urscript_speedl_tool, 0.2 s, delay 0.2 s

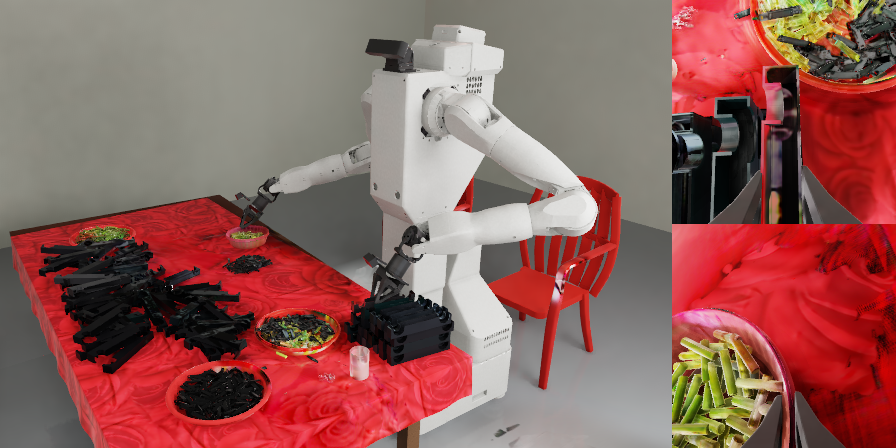R -393 873 2375, -59 67 -45, -29 34 89, 8. L 116 803 1567, -56 79 -24, -37 2 93, 22. Camera 926, 0 34 94, 100 0 0

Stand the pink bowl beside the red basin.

speedl(in_tool([0.044, -0.050, -0.053, -0.02, -0.03, 0.00]), a=5) # right
rq_move(255) # right
speedl(in_tool([0.000, 0.000, 0.000, 0.00, 0.00, 0.00]), a=5) # left
rq_move(149) # left
